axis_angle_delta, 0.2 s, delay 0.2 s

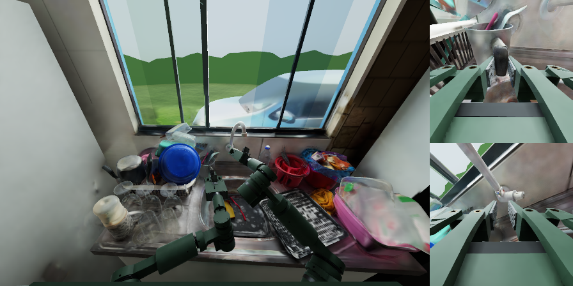R 713 -104 190, 89 17 -42, -8 -85 -52, 22. L 668 16 69, 93 11 -34, 12 -99 0, 23. Base. Camera 104 0 631, 85 0 -53, 0 -100 0

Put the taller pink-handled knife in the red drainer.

right position: 2.3 10.4 -2.8; rotation: 0.22 0.67 0.71 9.8; gripper: 2.1
left position: 0.0 0.0 0.0; gripper: 1.9
base: 0.0 0.0 0.0
